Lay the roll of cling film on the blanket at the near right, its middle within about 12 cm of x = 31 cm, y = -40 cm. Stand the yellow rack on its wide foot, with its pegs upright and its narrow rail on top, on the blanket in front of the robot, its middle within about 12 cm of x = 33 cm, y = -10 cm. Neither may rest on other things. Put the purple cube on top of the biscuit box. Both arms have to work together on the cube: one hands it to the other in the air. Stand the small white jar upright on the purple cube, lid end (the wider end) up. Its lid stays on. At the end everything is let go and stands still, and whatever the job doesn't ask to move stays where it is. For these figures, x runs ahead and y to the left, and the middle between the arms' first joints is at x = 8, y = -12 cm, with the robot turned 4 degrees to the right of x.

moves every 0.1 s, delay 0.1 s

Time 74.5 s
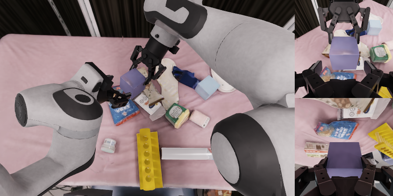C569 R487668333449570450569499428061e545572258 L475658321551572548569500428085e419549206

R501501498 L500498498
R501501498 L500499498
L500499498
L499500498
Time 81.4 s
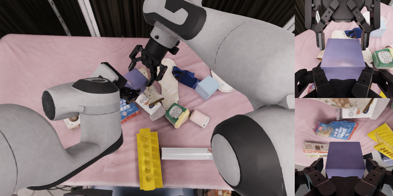C569 R488669332449570450570500428085e545571257 L483668327551571548570499428061e432549221

hold
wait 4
R503495503
R505492506
R512481512
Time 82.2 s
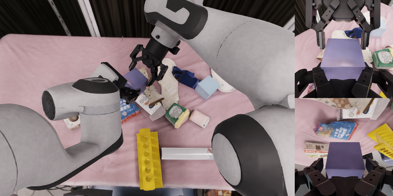C569 R488669332449570451569500428085e546571258 L483668327551571548570499428061e432549221

R518471519
R517471519
R525470514502500496500 L495502499500500500490
R531472507504500493500 L491502498500501499490
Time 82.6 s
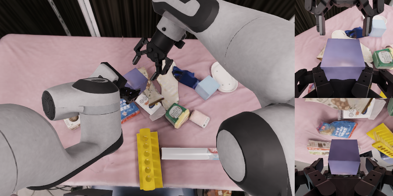C569 R492662336447569451569502428085e548571257 L483668327551571548570499428061e432549221

R534474501506499490500 L488502498
R540474491508499487500 L477503495501503498490
R542475482510499485500 L467504492502504497490
R543478475511499484500 L461503489503505496490
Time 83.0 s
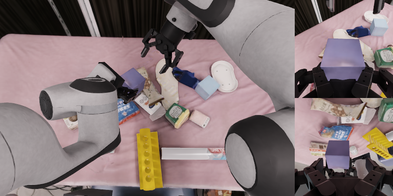C569 R501655338450575455569502428085e549567254 L480669327551571548570499429061e431549221

R543480473512500484500 L455501486504506495490
R543482472513500484500 L453497483505507494490
R544483473514500484500 L452494481506507493490
R533489479511500487500 L467491482505505494490
